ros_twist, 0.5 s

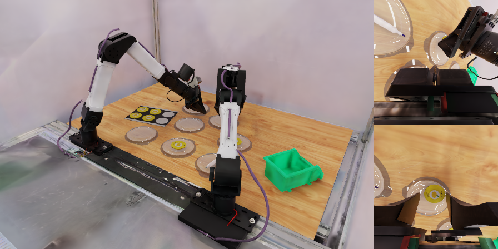R 518 -43 27, 45 8 -89, 19 -98 0, 75. L 435 44 60, 62 -47 -63, 8 -76 64, 0. Camera -532 -560 621, 71 51 -49, 59 -81 0

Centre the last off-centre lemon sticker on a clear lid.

right_twist: {linear: {x: -0.009, y: -0.003, z: -0.016}, angular: {x: -0.02, y: 0.04, z: 0.00}}
right_gripper: {position: 0.056}
left_twist: {linear: {x: 0.000, y: 0.000, z: 0.000}, angular: {x: 0.00, y: 0.00, z: 0.00}}
left_gripper: {position: 0.000}
